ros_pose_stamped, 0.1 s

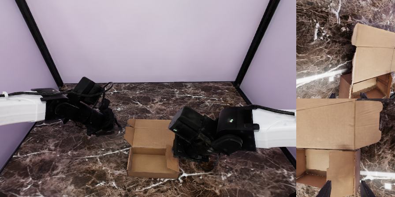R 188 -99 110, 39 25 -89, -8 -95 -30, 40. L 274 127 119, 26 -50 -83, 4 -85 52, 28. Camera -87 1 580, 76 0 -65, 0 -100 -1
right_pose: {position: {x: 0.1879, y: -0.0993, z: 0.1105}, orientation: {x: -0.969, y: 0.068, z: -0.189, w: 0.142}}
right_gripper: {position: 0.0403}
left_pose: {position: {x: 0.2736, y: 0.1272, z: 0.1194}, orientation: {x: 0.955, y: 0.054, z: 0.120, w: 0.267}}
left_gripper: {position: 0.0279}

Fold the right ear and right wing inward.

right_pose: {position: {x: 0.1880, y: -0.0993, z: 0.1105}, orientation: {x: -0.969, y: 0.068, z: -0.189, w: 0.141}}
right_gripper: {position: 0.0405}
left_pose: {position: {x: 0.3108, y: 0.1233, z: 0.1483}, orientation: {x: 0.935, y: 0.009, z: 0.095, w: 0.343}}
left_gripper: {position: 0.0379}
